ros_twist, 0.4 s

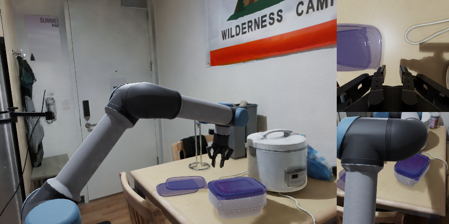R 721 276 119, -11 12 -99, 90 -40 -15, 30. Camera 19 -583 507, 46 88 -11, 88 -47 -6

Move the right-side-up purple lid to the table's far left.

twist: {linear: {x: -0.009, y: 0.061, z: -0.004}, angular: {x: 0.07, y: 0.37, z: -0.10}}
gripper: {position: 0.030}
